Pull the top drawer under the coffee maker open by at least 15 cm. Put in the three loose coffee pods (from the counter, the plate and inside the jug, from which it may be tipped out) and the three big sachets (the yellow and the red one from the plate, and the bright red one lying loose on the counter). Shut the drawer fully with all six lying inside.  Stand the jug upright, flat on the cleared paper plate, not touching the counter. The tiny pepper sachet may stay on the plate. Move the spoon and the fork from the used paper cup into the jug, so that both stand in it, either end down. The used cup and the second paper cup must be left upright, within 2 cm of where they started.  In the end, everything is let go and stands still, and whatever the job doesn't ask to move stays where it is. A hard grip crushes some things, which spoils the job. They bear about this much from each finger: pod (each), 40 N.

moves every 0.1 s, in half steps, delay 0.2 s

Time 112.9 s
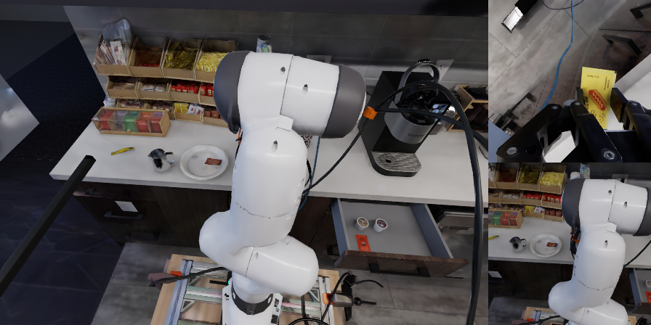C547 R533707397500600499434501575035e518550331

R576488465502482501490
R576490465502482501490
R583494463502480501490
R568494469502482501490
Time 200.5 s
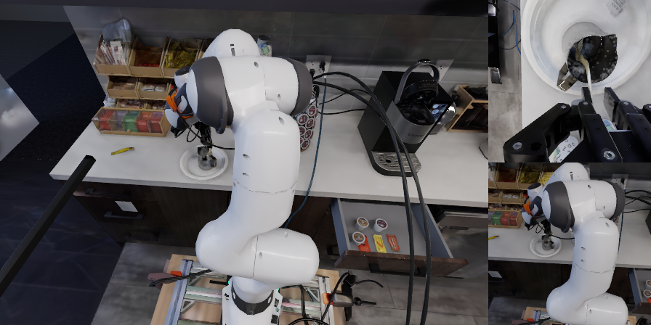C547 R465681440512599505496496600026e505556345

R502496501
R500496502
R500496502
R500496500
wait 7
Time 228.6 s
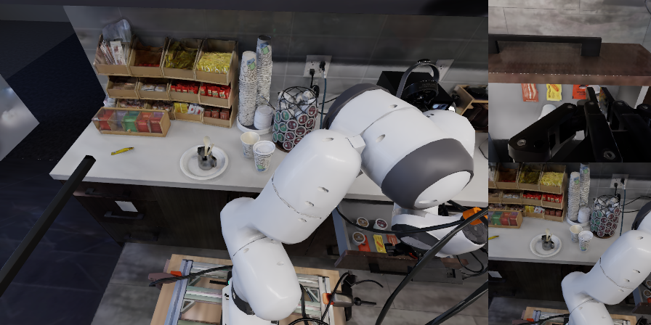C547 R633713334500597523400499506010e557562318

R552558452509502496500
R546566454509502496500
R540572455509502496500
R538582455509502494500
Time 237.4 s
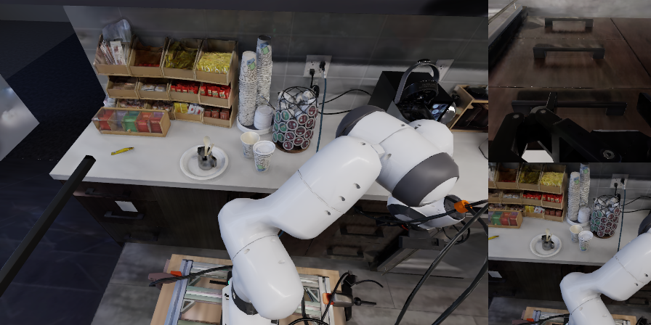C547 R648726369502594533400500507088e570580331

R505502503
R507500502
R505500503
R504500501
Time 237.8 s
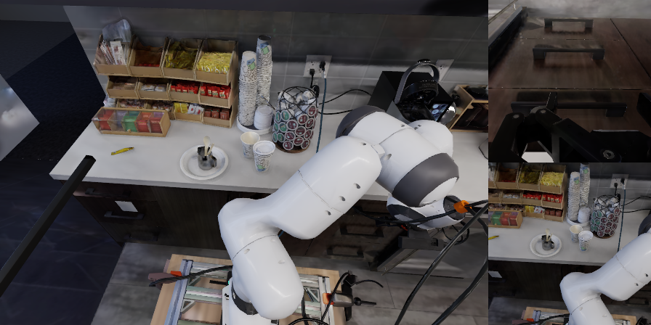C547 R648726369502594533400500507088e570581331

hold
hold
hold
hold
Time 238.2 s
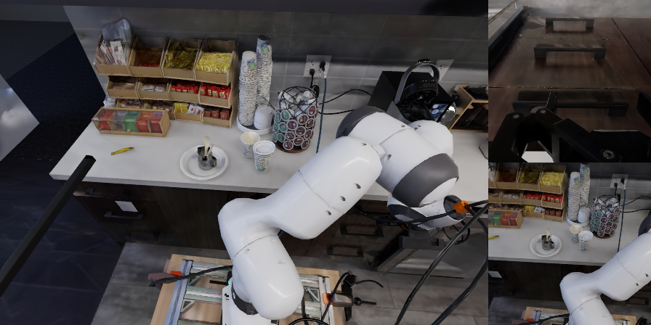C547 R649726370503594533400500507088e570581331

hold
hold
hold
hold
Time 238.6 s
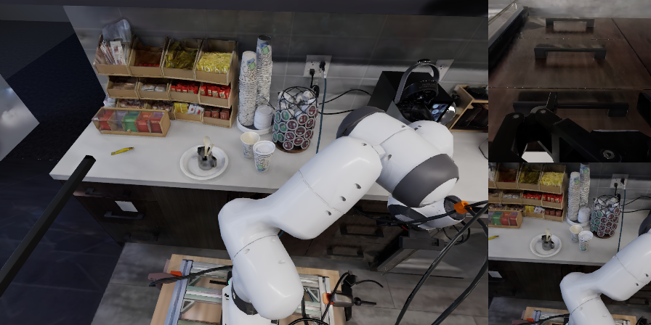C547 R649727369503594533400500508088e571581331

hold
hold
hold
hold
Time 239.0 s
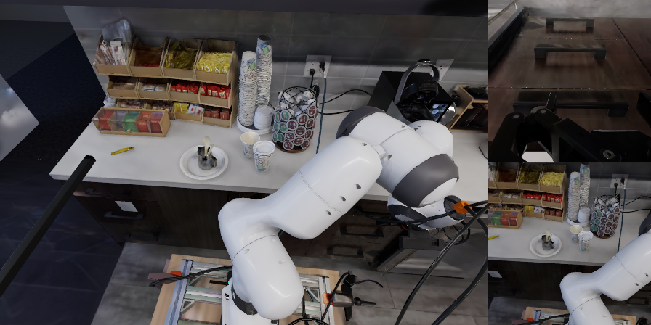C547 R649727369503594533400500508088e571581331

hold
hold
hold
hold
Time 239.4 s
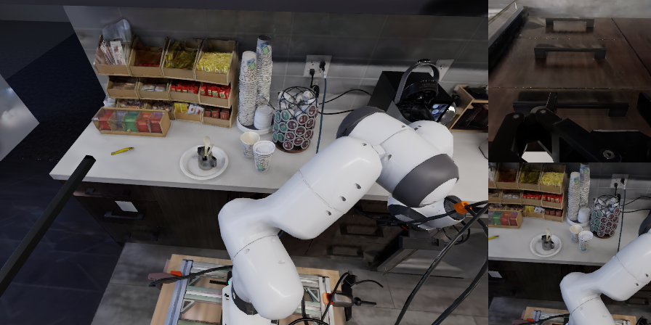C547 R649727369503594533400500508088e571581331

done
